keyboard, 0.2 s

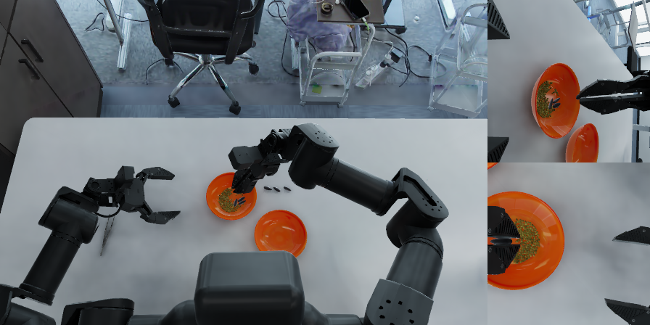R -13 1062 401, -44 88 -18, -37 1 93, 8. L -180 1086 387, 85 50 18, 21 0 -98, 108. Camera 1150, 0 91 41, 100 0 0

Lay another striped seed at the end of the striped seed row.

R> d30 r4 w1 e9 x6
